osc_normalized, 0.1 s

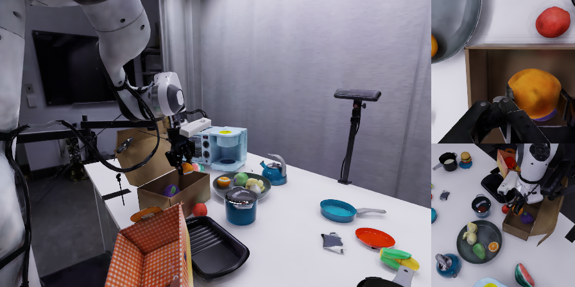R 487 311 150, 13 -3 -99, -92 -37 -11, 48. Camera 105 -411 458, 57 78 -25, 81 -59 -3

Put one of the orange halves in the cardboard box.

[0.023, -0.002, -0.118, 0.000, 0.000, 0.000, 0.80]
